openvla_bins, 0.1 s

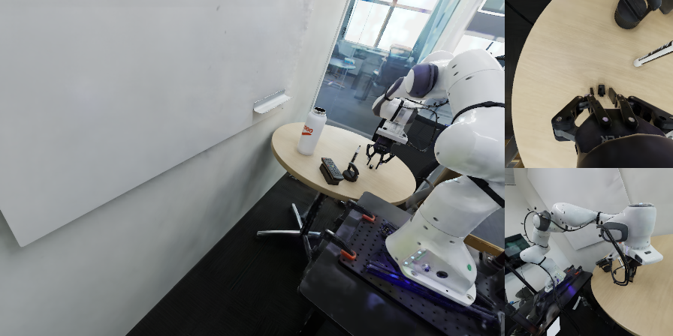R 612 -14 1252, -37 90 24, -83 -44 35, 40. Camera 581, 19 -81 -55

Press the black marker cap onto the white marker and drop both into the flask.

128 128 128 128 128 128 116
